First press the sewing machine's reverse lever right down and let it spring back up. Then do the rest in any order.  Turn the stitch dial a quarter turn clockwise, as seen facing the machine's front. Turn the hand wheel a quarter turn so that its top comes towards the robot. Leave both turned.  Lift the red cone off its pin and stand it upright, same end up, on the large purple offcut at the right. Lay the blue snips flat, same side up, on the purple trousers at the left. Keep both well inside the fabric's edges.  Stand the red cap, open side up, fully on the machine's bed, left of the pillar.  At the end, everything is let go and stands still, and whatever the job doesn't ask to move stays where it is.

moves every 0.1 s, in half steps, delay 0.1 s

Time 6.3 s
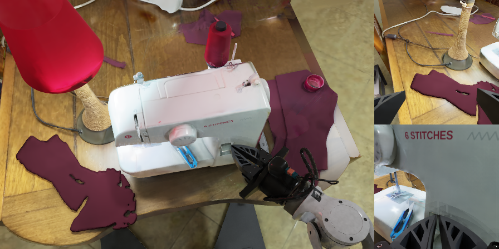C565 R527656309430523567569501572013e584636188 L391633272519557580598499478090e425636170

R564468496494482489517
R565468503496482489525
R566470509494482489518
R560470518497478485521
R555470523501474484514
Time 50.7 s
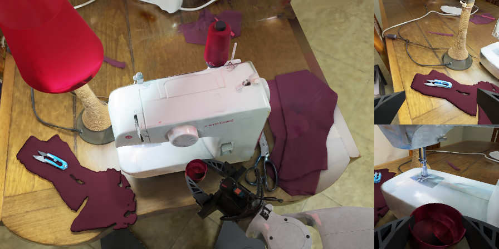C565 R500671302435530569573499569051e614616262 L391633272519557580598499478090e425636170

R440498545503516505490
R449500543503514505490
R468498528504510503490
R473500523502508502490
R475502526502508502490
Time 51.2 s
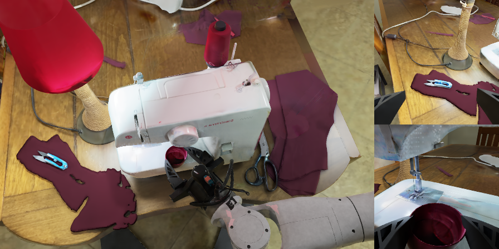C565 R490671311443527577580500560051e602629270 L391633272519557580598499478090e425636170

R475500524502508502490
R480500518502506500490
R485500515502504500490
R489504512
R492506509
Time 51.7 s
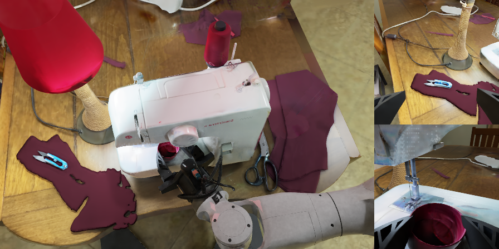C565 R485672316446526580583500556051e596633272 L391633272519557580598499478090e425636170

R495506507
R495504507
R495504507
R493504507
R495504505
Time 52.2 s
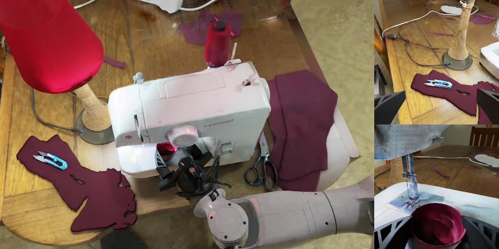C565 R484674317446526580583499556051e595634272 L391633272519557580598499478090e425636170

R497502504
hold
hold
hold
R500502500500502500525
R500502500500502500525
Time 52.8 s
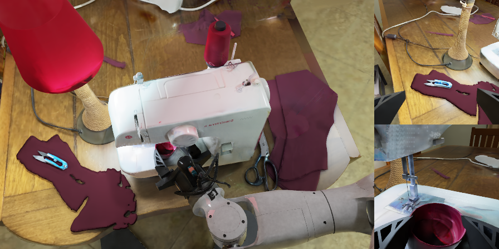C565 R484674318446525581583500555057e595634273 L391633272519557580598499478090e425636170

R498502500500500500516
R500500500
hold
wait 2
R515480476498490500500
R532462453498478500500
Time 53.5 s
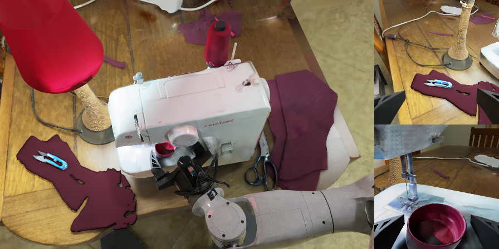C565 R484673316444526579581500558073e598631271 L391633272519557580598499478090e425636170

R547466448498474498500
R550478451498474498500
R554482454498476498500
R556482456499476496500
R560476467499476496500
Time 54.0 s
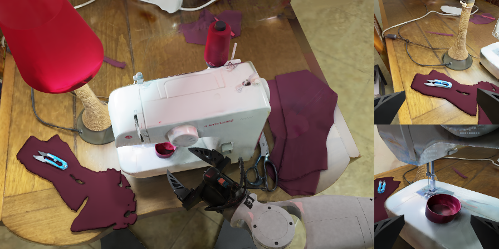C565 R496666302426528561564501577073e614613263 L391633272519557580598499478090e425636170

R563472478499478496500
R567470491501488496500
R569468501500496498500
R566466509500498498505
R566464517501498496505
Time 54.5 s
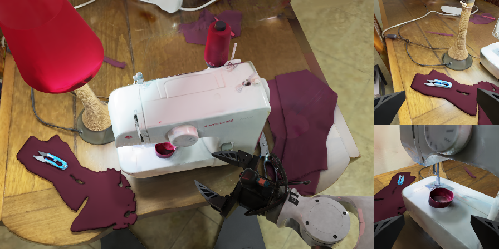C565 R512659298420530551554501584075e624591247 L391633272519557580598499478090e425636170

R564462519501496496505
R563462521
R563462521503498496500
R564464519501496496500
R567462521501498496505
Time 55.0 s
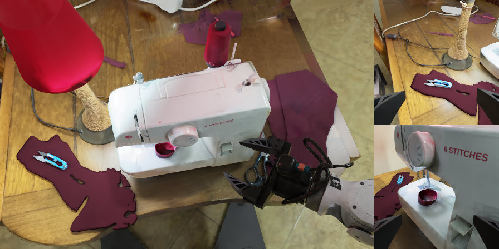C565 R526649301418533547550501587079e625576232 L391633272519557580598499478090e425636170

R567462523503498496505e489472441
R569454532503496496506e488484445
R575446541501494496500
R561432563501492494504
R545426582501492494500
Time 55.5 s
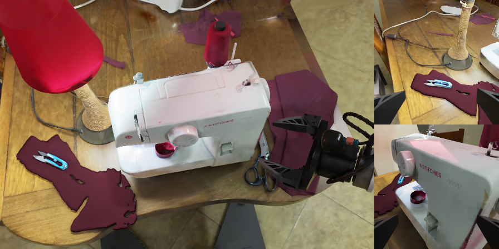C565 R543637309416536541545502589088e623572223 L391633272519557580598499478090e425636170

R512430582503490495500
R491444576503492496500
R475452564502492498500
R472460560502494498500
R468462557502494498500
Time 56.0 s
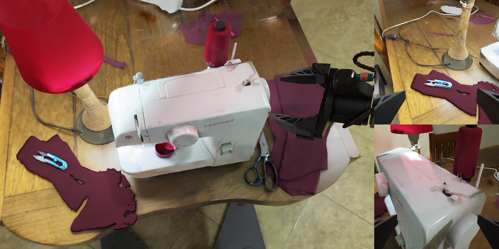C565 R542624327415539535539501592088e625579234 L391633272519557580598499478090e425636170

R466464557502492498500
R466462559502492498500
R466462559500494498500
R464464558500494498500
R462466558502494500500
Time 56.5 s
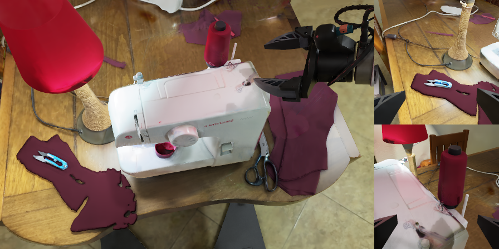C565 R534617342415542530534501594088e623590252 L391633272519557580598499478090e425636170

R457472555502494500500
R451480552500494500500
R448494539502496500493
R452504527502498500493
R462510519
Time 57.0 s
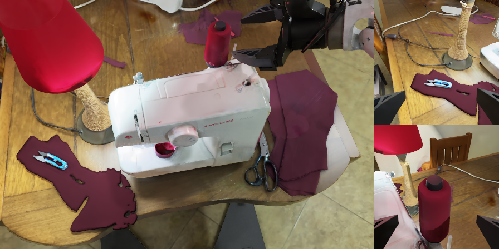C565 R522614353414543527530500595083e617597267 L391633272519557580598499478090e425636170

R478506510e491496515
R482508507500500500494e494494509
R484508509500502500494
R482510507
R485508505
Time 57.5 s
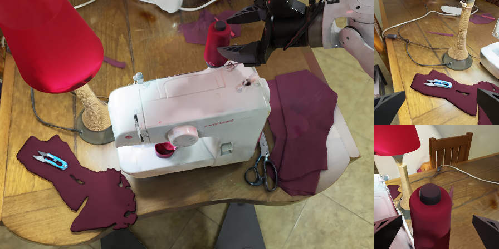C565 R517616355414542528530500595077e615598272 L391633272519557580598499478090e425636170

R487508504
R489508504
R491508504
R491508504
R491508502
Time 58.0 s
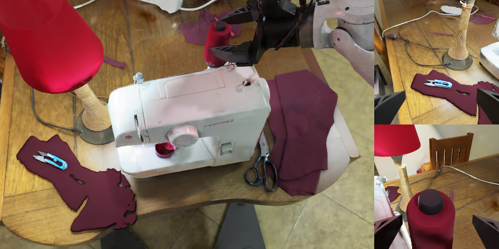C565 R514617356413542527530500595077e613599274 L391633272519557580598499478090e425636170

R493506503
R498504502500500500460
R500504502500500500460
R502504502500500500468
R502504502500500500486
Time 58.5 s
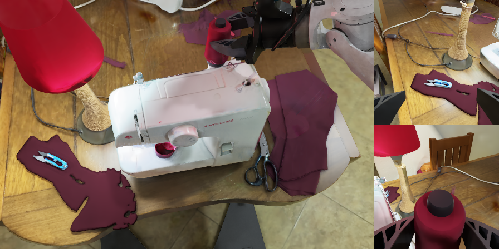C565 R513617356413542527530500595044e613599274 L391633272519557580598499478090e425636170

R500504500500500498488
R500502500500500498488
R500502500500500500488
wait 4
R500462500
R500422500
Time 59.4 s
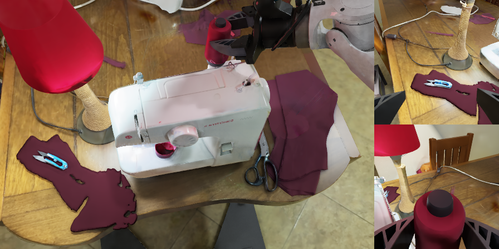C565 R513617356414544527531501595044e613598275 L391633272519557580598499478090e425636170

R500392502
R504388503
R530422502504504503490
R555452501504506503490
R571480500502508500490
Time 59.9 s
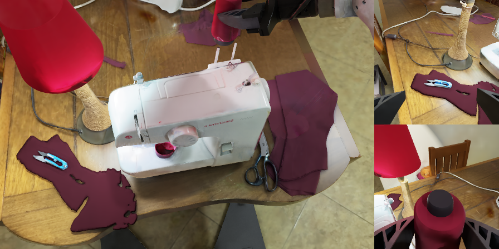C565 R519598356414543529532501595044e613594274 L391633272519557580598499478090e425636170

R573488502502510500490
R573494502502510500490
R572496498502508500490
R572498498502508502490
R571502500502510502490
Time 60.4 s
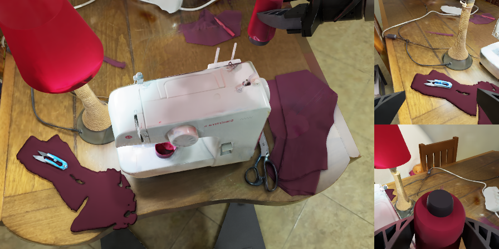C565 R537599356417543535539500592044e620592264 L391633272519557580598499478090e425636170

R570510497502510500490
R568518495502510500490
R563528492500512500490
R559534491500514500490
R553538490502516500490
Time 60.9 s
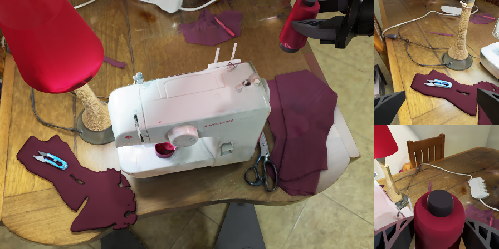C565 R553605355421542544549500587044e624589251 L391633272519557580598499478090e425636170

R551544488500518500490
R545550487500518500490
R540554485500516500490
R534556484500516500490
R534556484500516500490
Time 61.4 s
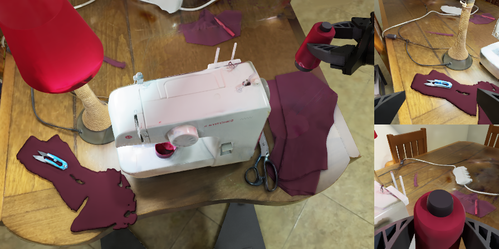C565 R565619352429542556562500578044e626585239 L391633272519557580598499478090e425636170

R532558484500514500490e501498465
R531558486500516500490e500502469
R529554485502516500490
R531554486500514500490
R531556486500514502490
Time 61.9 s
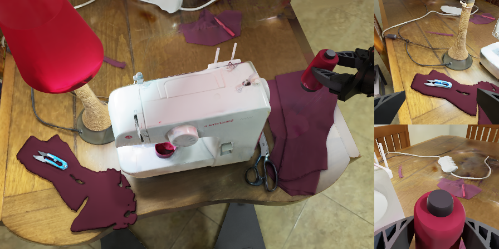C565 R573635348438543565572500569044e626583232 L391633272519557580598499478090e425636170

R531556488500516500490
R529558485500516500490
R527558487500516500490
R527562487500516500490
R522560490502516502490
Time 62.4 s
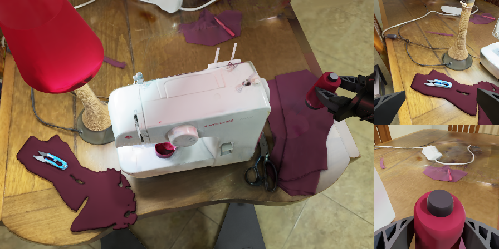C565 R582651345448542574582499557044e626583231 L391633272519557580598499478090e425636170

R516564491500508502490
R511566494
R508566500
R502562500
R498540502
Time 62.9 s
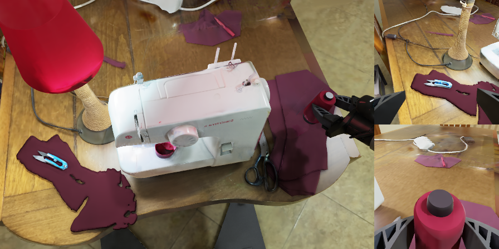C565 R584668343451542576584500554044e626585237 L391633272519557580598499478090e425636170

R499530504
R501526506
R499528504
R499522504
R499516504
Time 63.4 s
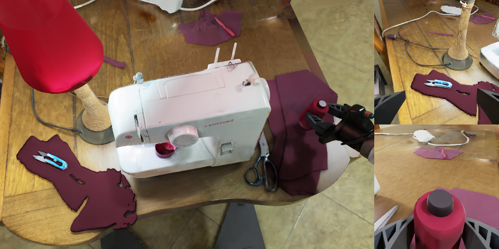C565 R584676343451543576584500554044e626588242 L391633272519557580598499478090e425636170

R499506504
R499504506
R499504506
R499506504
R499504504
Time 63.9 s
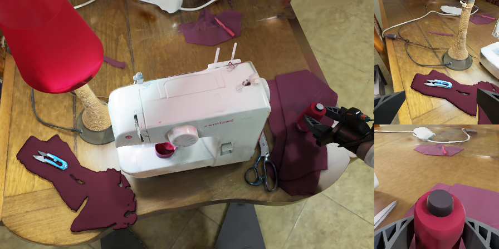C565 R584679343451543576584500555044e626590244 L391633272519557580598499478090e425636170

R499504506
R499504506
R499502504
hold
hold
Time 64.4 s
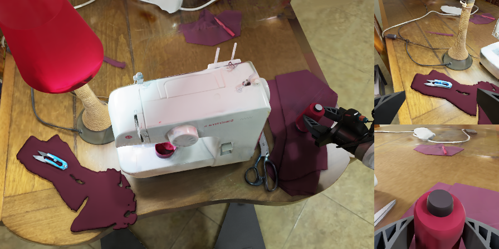C565 R584680344450542576584500555044e625590245 L391633272519557580598499478090e425636170

hold
hold
R502500502500502500530
R502500502500502500530
R500498502500500500520
R498498502
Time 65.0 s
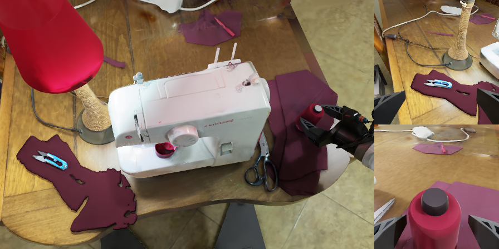C565 R585681343451543576584500554071e625590245 L391633272519557580598499478090e425636170

R497496504
R500496502
hold
R517472475500500500518
R535446448500500500518
R541422449502502498510
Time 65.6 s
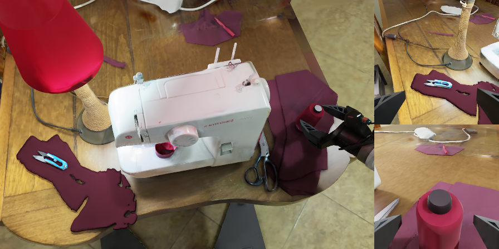C565 R587676338451543576584501554088e625586239 L391633272519557580598499478090e425636170

R530410461
R522400470
R523398474
R515438487
R507478497
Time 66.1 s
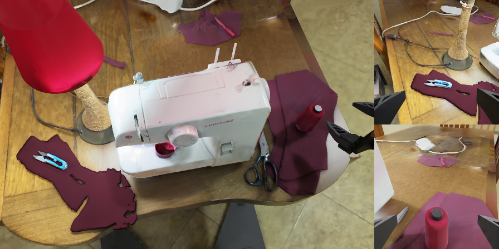C565 R593655331451542577584499554089e624576222 L391633272519557580598499478090e425636170

hold
hold
hold
hold
hold
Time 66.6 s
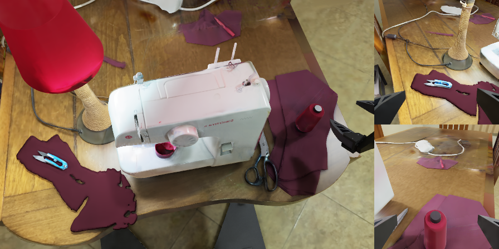C565 R593655330451542576584499554089e624575220 L391633272519557580598499478090e425636170

hold
hold
hold
hold
hold
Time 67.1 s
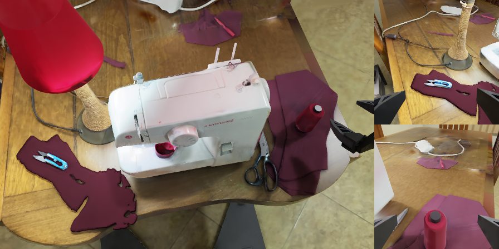C565 R593654330451542577584499554089e624575220 L391633272519557580598499478090e425636170

hold
hold
hold
hold
hold
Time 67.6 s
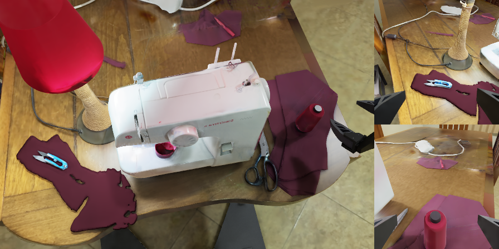C565 R593654330451542577584499554089e624575220 L391633272519557580598499478090e425636170

done
